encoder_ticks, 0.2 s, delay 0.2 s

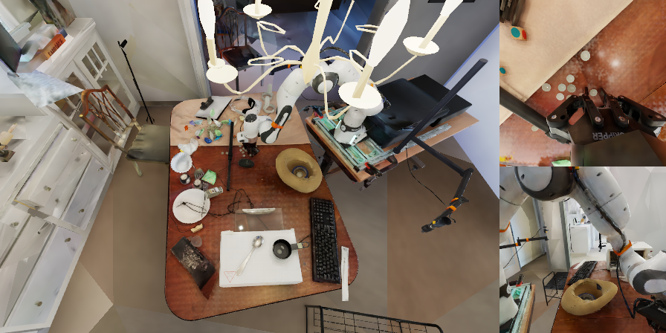R joints -25 51 6 -100 -8 152 -38, 604 -209 13, 0 0 -100, -41 91 0, 32. Camera 991 578 1195, -24 -49 -84, -90 43 0
1764,2631,2115,905,1952,3779,1613,32

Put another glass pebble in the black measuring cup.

1767,2626,2112,900,1951,3777,1614,28
